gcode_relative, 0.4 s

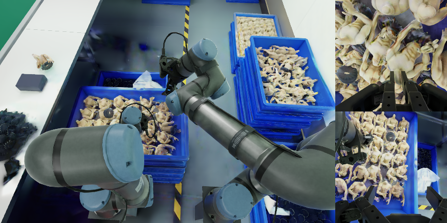R 460 34 870, 15 49 -86, 97 9 23, 87. L 333 237 617, 17 30 -94, -91 -33 -27, 14. Camera -92 -14 1600, 50 2 -87, 5 -100 0

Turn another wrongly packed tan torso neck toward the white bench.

T1 G91 G1 X0.0 Y0.0 Z0.0 A0.0 B0.0 C0.0 S87.3
T2 G91 G1 X-1.3 Y1.2 Z-8.1 A-2.8 B0.8 C0.6 S0.2
